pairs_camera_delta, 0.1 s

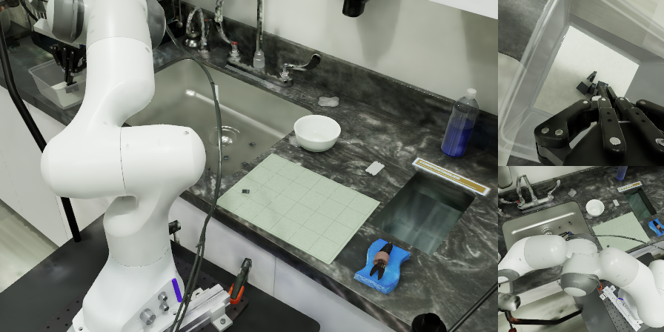R -525 -256 1557, -28 82 50, -91 -38 12, 6. Camera 830, 1 -78 -63

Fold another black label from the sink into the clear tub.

position x=+2 y=-5 z=-5 rotation rx=+0.5 ry=+0.0 rz=+0.0 grip=+11
